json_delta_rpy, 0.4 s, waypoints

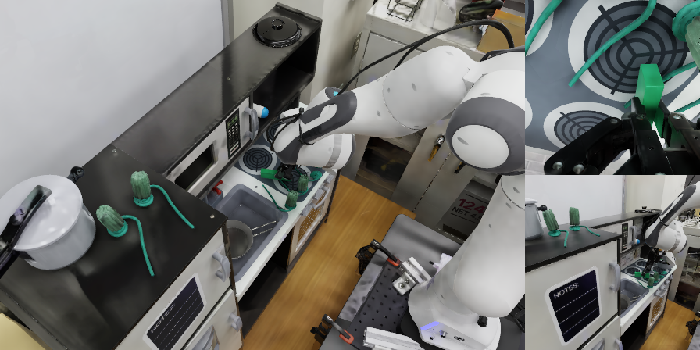R 533 -103 31, 34 12 -93, -35 94 -1, 15. Camera 215 506 964, 31 -50 -81, -85 -53 0

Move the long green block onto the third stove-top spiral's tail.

{"arm": {"position": {"x": -10.7, "y": -40.4, "z": 39.0}, "rotation": {"roll": 0.2, "pitch": 0.2, "yaw": 1.3}, "grip": 0.00}}
